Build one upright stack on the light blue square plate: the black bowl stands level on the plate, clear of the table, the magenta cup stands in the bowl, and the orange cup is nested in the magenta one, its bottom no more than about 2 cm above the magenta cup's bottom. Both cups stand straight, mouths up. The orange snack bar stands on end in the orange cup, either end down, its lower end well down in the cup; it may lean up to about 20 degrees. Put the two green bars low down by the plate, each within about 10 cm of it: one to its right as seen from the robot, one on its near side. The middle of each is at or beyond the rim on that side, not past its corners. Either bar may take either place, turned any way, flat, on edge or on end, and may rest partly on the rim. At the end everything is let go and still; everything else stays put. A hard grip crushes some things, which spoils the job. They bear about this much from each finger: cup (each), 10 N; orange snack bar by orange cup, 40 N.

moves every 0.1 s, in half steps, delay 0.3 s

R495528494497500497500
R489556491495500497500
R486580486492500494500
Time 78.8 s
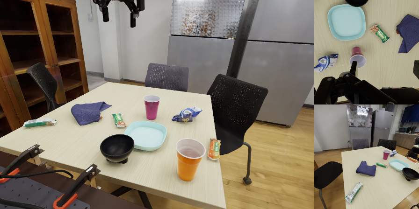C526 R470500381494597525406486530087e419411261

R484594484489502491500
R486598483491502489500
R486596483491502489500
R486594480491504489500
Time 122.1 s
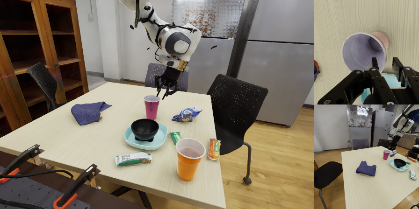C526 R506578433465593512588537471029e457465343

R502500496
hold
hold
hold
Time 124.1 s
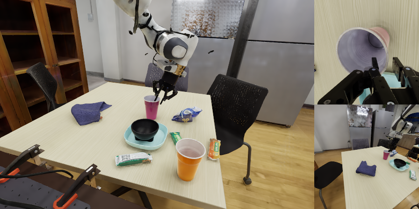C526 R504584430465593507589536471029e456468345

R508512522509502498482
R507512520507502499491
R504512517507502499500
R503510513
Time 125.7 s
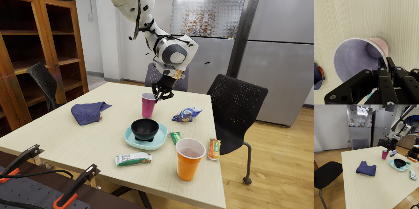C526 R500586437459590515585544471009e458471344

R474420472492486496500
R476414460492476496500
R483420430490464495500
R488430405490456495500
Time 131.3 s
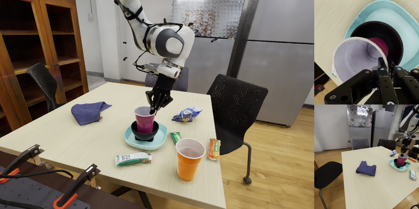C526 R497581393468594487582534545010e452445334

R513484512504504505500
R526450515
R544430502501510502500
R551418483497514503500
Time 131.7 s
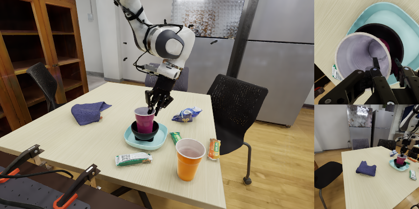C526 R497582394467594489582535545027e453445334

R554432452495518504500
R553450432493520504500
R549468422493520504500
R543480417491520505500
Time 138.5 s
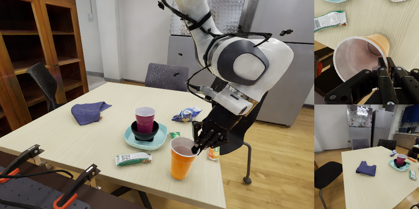C526 R532586343457590499590543503009e471448320

R475408498
R467404510493502498500
R458404525494502500500
R450408534493504501500
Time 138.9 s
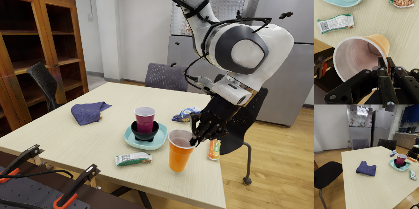C526 R530578345458591501591542505009e468442319

R447412539493504501500
R445418541492504499500
R447422542492504499500
R447426542492502499500
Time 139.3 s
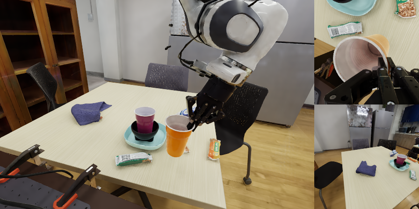C526 R527568351460592502592539506009e462435317

R447428542492502499500
R446432545492504499500
R446434545490504501500
R446438548490504501500
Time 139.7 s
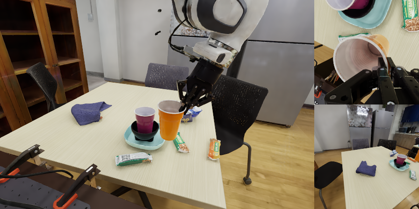C526 R520558362462593502593537506009e455430315

R446442551492504499500
R447448555492504499500
R447452555492504499500
R448458557490504498500
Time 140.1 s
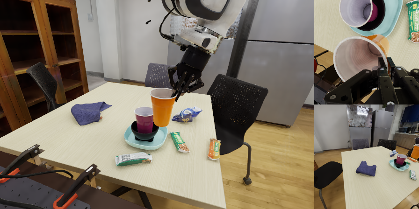C526 R514552370463593502593536506009e451427315

R456464553490504498500
R469470541490504498500
R476478533492504496500
R483484527492504496500
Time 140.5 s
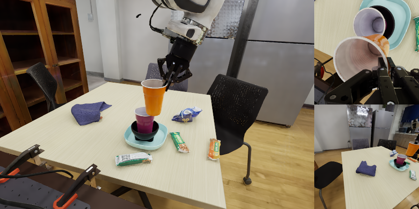C526 R505547382464593502593536505009e447426315

R488488523492504496500
R491490521492504496500
R495492519492504496500
R500498516492504496500
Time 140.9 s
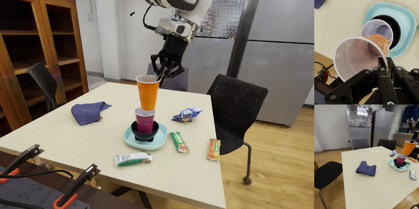C526 R501546387465594501593535505009e445425316

R503504513493504495500
R505510512493504495500
R505514512493504495500
R505512509493504495500
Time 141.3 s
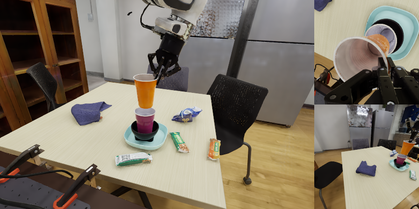C526 R499545389465594501593535505009e444425317

R506506508493504498500
R508502506493504498500
R508498506495506497500
R508498506495506497500
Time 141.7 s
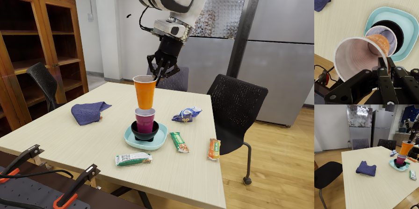C526 R498547390465594501594535506009e444426318

R508496506495504497500
R507498505495504497500
R507500502
R506500498
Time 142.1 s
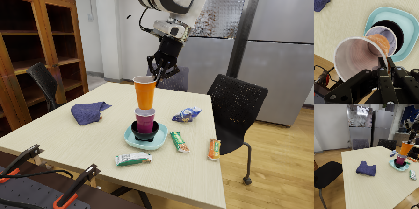C526 R499547391466594501594534504009e444426318

R503502495
R502500493
R500498494
R497498497
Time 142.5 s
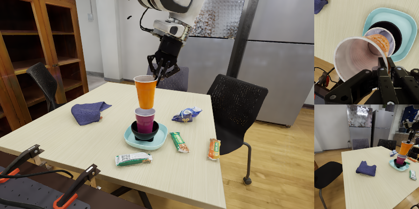C526 R499547392467594500594533503009e444427319

R496496498
R496498498
R496498498
R497498497
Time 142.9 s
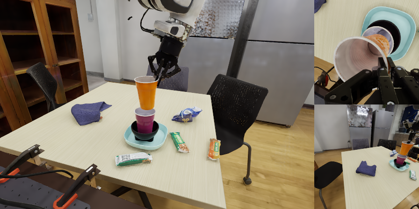C526 R500547391467594499594533502009e444427319

R497498497
hold
hold
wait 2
R497512503497500503500
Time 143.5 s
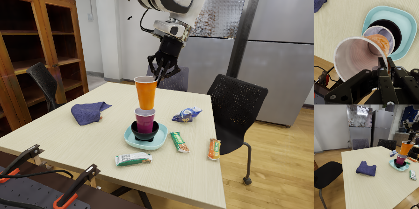C526 R500547391467594499594533502009e444427319

R497528505494500505500
R496552508492502506500
R498572510494502505500
R499588511495502504500
R499594514
R504590517
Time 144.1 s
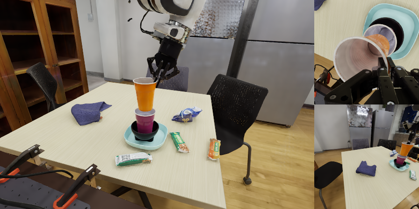C526 R499551390465594495594535502009e445429322

R507586518506502500500
R510574518507502499500
R510562518508502501500
R510552518510502499500
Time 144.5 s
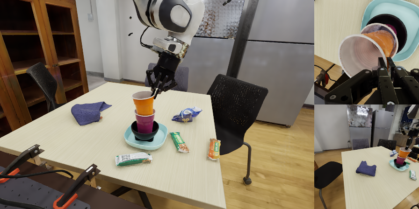C526 R497563389464593491593536500009e447434327

R510544518510502499500
R510532515510500499518
R509524516510500499518
R509518516510500499515
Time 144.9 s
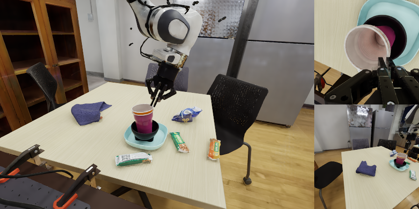C526 R497569389464593491593536499009e448437330

R507514515511502501507
R519486516513502500500
R531458515514504498500
R551450502524510491500
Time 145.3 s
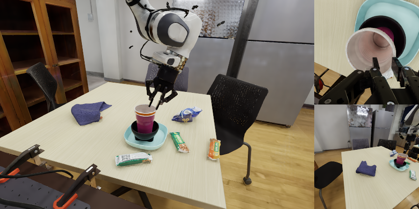C526 R498571390464593491593536499027e449438331

R562450490534516484500
R564476467537518482500
R557504447536518483500
R550528435532516486500
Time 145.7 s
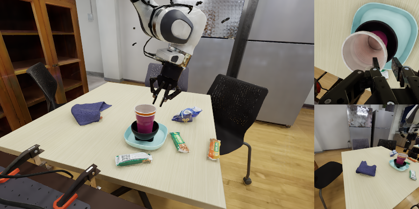C526 R503568392467594498594533499027e450437329

R547540434531516484500
R547544437531516484540
R549542440530516483540
R550540442528516484540
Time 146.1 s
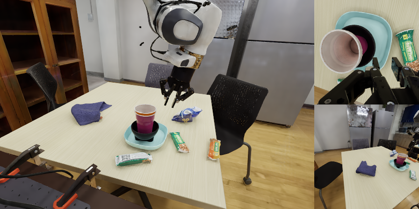C526 R515568387475596516596526495027e452434323

R553540442527516482532
R556544442527516482523
R559548440526516481514
R561552438526516481506
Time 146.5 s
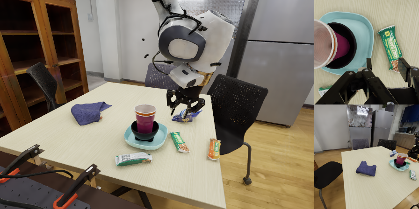C526 R524575379484593532598520491051e457434320

R561552438524516482500
R562554440523516481500
R566554442523516481500
R570556446523516481500
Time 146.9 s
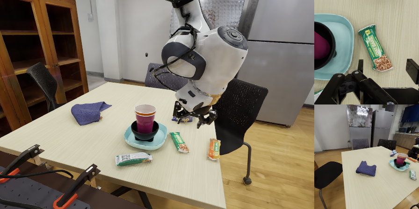C526 R534581370496587549598513484069e465437316

R569558452524516482500
R550546469518512487500
R544544478518512487500
R540540485517510489500
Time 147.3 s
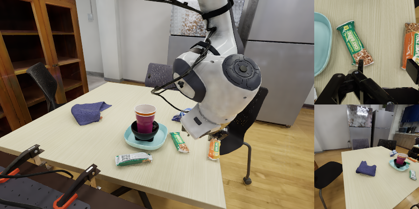C526 R543588362508580559597507478069e473442312

R536540490517510489500
R529536488514508491500
R525536492512508493500
R519532497510508494500
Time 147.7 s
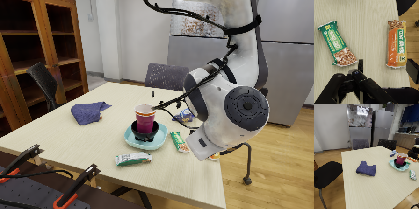C526 R549592359515575565596504473069e478447310

R514530501510508494500
R510528502509506495500
R508528501507506496500
R510528499507506496500
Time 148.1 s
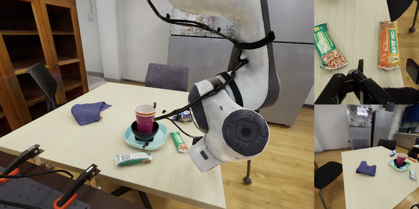C526 R553596359520569569595502470069e482451309

R510526499507506496500
R505522496505506496500
R502520493
R499516493
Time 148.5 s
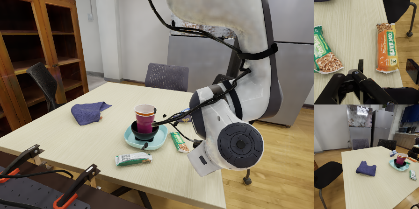C526 R555598361524565572595501468069e484454309

R496512493
R496510493
R495510491
R495510491
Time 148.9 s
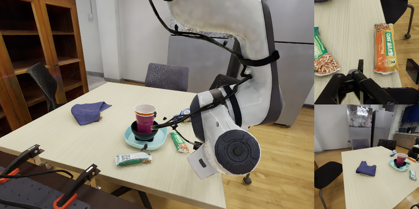C526 R556599361525564572595500467069e485456308

R495508491
R495506494
R496502498
hold
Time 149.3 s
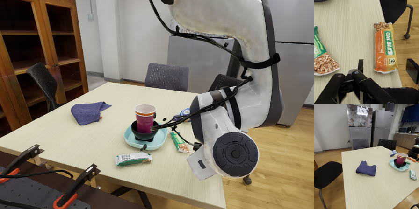C526 R556600360526564572594500466069e485456308

R497498500
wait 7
R507498518498506501500
R513496534498512501500
R519496547500514500500
R517496545500512500500
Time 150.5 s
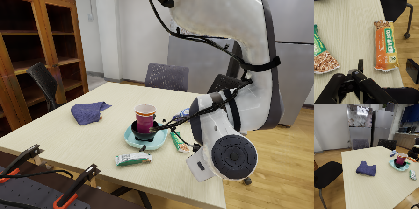C526 R556601360526564572594500466069e485457308

R519500541500510500500
R521502534497510500500
R522506529498510501500
R522508529498508501500
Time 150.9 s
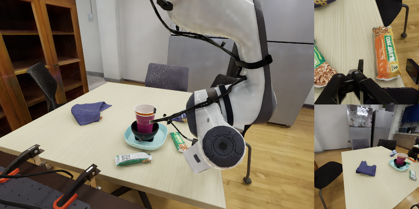C526 R557600365530564571592501460069e485457310

R519510529500508500500
R520512527500508500500
R519514526498508501500
R517516523
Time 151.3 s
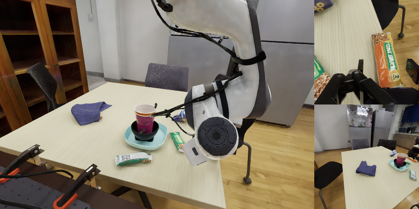C526 R558599368534564569590500456069e484457312

R515516518
R513514515
R512514511
R511514509
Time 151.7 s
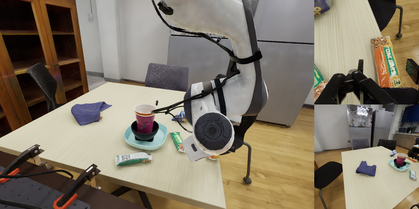C526 R559599371535564568589500454069e483457313

R511514509
R511514509
R511512509
R506510508
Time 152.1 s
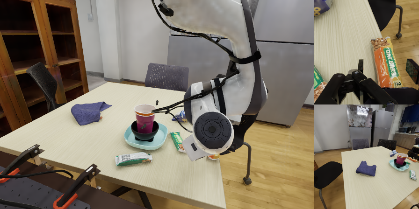C526 R560599371535565568589500454069e483458313

R504506505
hold
hold
R500496497
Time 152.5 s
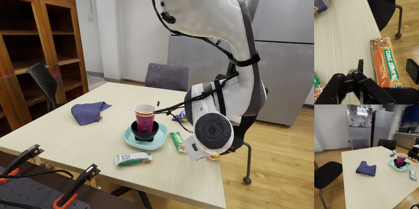C526 R561601372536565567589500453069e484460314

R500496497
R500496497
R499496498
R499496498
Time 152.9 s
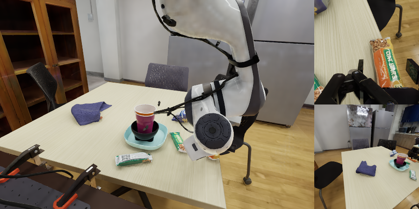C526 R561601372536565567588500453069e484460314

R497496500
R497496500
R497496500
R498506488502492499500
R499514477502484499500
R497526471502482499500
R494538468504482502500
R491542476505486503500
R490540482507490502500
R494528492507494502500
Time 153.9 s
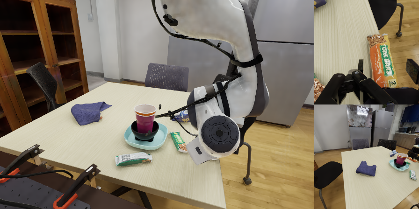C526 R562602369533566567590498457069e484461314

R497518503506494500500
R500510506506494498460
R502506506506494498460
R501506507506494498460
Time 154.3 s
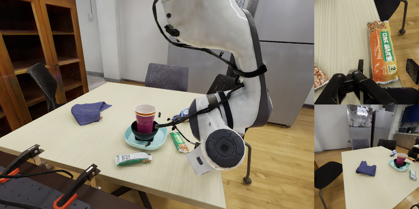C526 R560607366530567568591500459069e486463313

R501506507506494498460
R501506504504494499460
R502506499504496499460
R497478500499496498464
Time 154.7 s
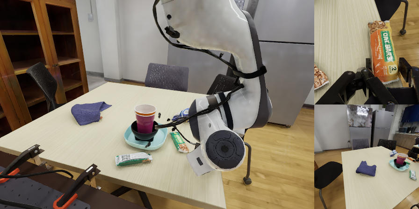C526 R560607366530566569592500460044e486464313

R494450500494496500464
R480418504479492500464
R467388507463488500490
R449366511452486502490
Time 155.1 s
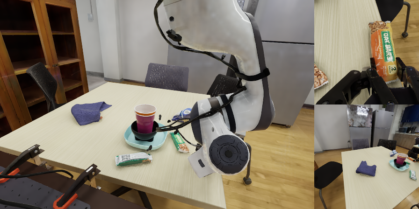C526 R560607366529564571593500462036e486463312

R435354516447486503490
R422354516446486501490
R416360508446486501490
R413370503448486500490
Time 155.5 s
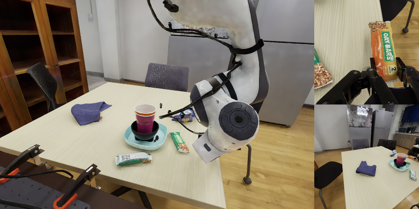C526 R559594369523576560596493473036e480454314

R412374495448488500490
R411378494449490498490
R408378496451490497490
R402382502455490499490
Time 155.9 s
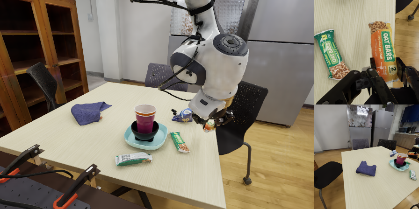C526 R551580373517589543598488486036e467441318

R397388505457490502490
R399400507460492502490
R404410507461492504490
R405422512463490503490
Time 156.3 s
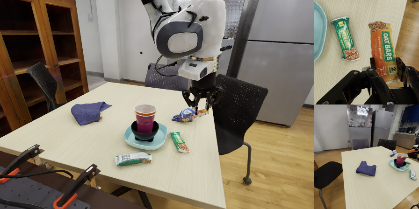C526 R542565375516597518599483500036e450432322

R405428515463490503490
R406432522464490501490
R407436529464488501490
R406442532464488501490
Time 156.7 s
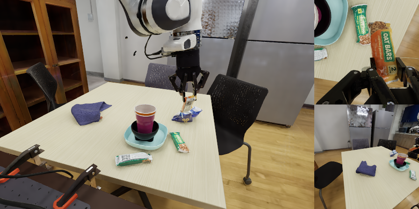C526 R529555376516599496598485512036e437427323

R406446535463488500490
R409454535462488498490
R413462537462488498490
R438472529472492498490
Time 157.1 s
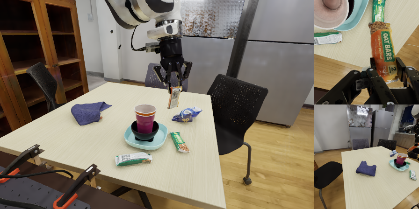C526 R516549379516596477597489523036e429426324

R446480529476492497490
R451484526479494497490
R451484526480494498490
R454484526486496499490
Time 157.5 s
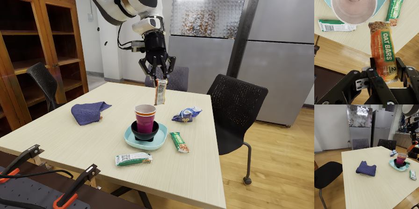C526 R503545382519589459595495532036e423428328

R457484526489496499490
R462484524490496498490
R466484521492498499490
R466484521493498498490
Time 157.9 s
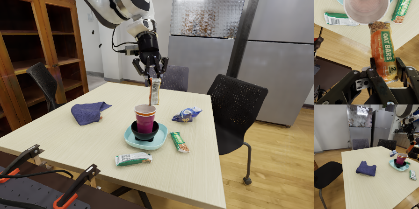C526 R498546384520585451593498536036e420432332

R467484520494498500490
R467484520494498500490
R469484519
R473484518
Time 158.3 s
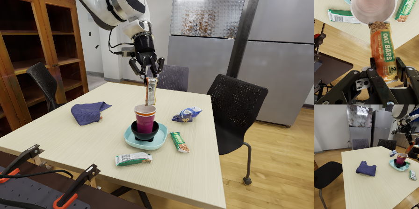C526 R495546385522582447593500538036e419433334

R477484517
R480484514
R482484513
R482484513
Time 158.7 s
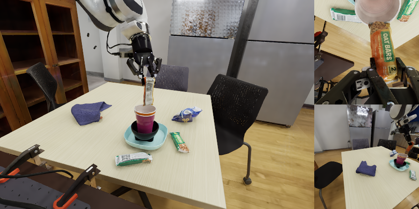C526 R494546386522581445592501539036e418435335

R482484513
R483484511
R485488507
R488492502
R493494498
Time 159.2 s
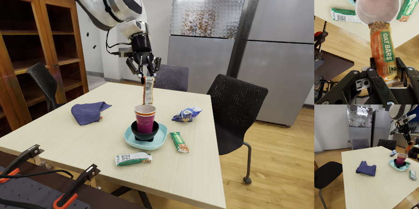C526 R493545387523581445592500539036e417435335

R496496495
R499498496
R499500496
R500504494
